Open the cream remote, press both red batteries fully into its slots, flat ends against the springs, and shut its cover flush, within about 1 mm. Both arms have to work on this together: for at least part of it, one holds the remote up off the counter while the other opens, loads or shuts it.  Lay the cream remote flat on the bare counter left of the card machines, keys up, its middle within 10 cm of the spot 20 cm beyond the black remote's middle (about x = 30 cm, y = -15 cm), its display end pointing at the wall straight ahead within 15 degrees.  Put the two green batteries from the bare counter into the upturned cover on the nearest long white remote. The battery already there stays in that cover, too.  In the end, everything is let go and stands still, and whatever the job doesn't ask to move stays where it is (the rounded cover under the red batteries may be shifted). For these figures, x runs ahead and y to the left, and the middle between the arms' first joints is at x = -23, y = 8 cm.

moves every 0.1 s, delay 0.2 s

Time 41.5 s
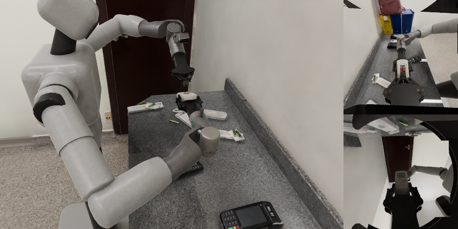C534 R512616450479497598402500479049e465618334 L514606448520546413402500478001e437577554

L500506485495501500500
L499508492
L499508496
L499507501e499508501
L498507503e498508502
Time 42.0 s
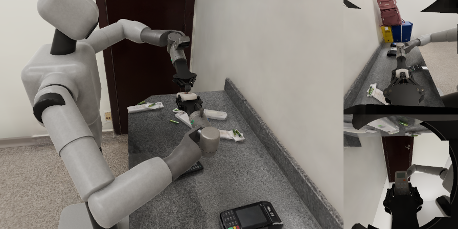C534 R512616450479497598402500479049e465618334 L515606439520535408402500479001e441582552

L498504504
L498505503
L498505503
L498507504
L498508505
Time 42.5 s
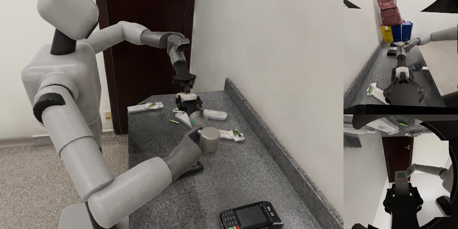C534 R512617450479498598402500479049e465618334 L515608440520534408402500479001e440584553

L498509505
L498508503
L499508502
L499508502
L499507502
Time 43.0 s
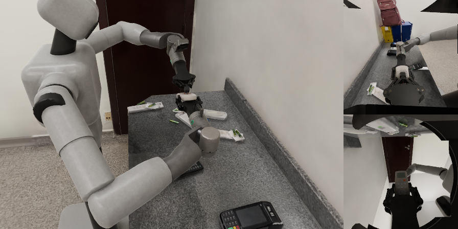C534 R512617450479498598402500479049e465618334 L515608442520533408402500479001e439584554

L499507502
L499507501
L499507501
L499507502
L499507502
L499507502
L499507501
L499507501
L499507502
L499501504504500501500
L498495506507500502500
L499497507512500503500
R499504501 L499497505515500503500
R498504501 L498499505520500503500
R498504501 L498499506523501503500
R499503501 L499498504519501503500
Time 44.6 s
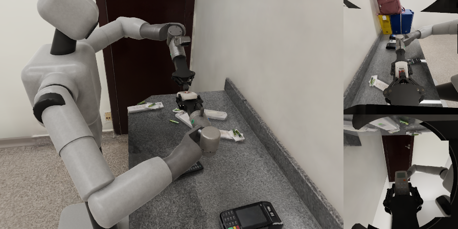C534 R512615450479497598402501479049e465618334 L514609445517552416402499479001e440578552

R500503500 L500498502513500502500
L500500501507500500500
hold
hold
hold
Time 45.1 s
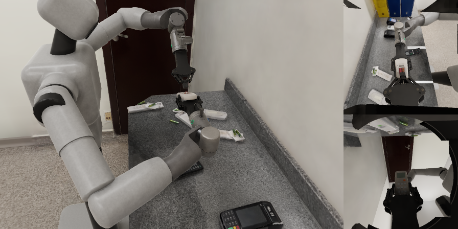C534 R512616450479497598402500479049e465618334 L513608447515570431402500479001e444568546

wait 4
L503496490498500500500
L505492480495500499500
L505494479495500499500
L504499484496500500500
L503504491
L502507496
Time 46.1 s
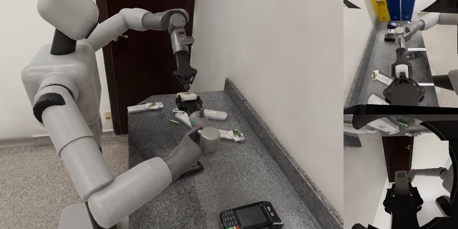C534 R512616450479497598402500479049e464618334 L515607441516568428402500479001e447568544

L501506501
L499504503
L499503504
L499504504
L500505502
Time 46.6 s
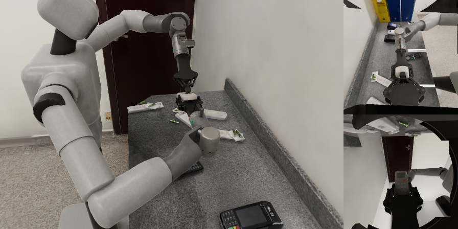C534 R512616450479497598402500479049e464618334 L515609440516567427402500479001e448570544

L500506501
L500504501
L500504501
L500503502
L500503502
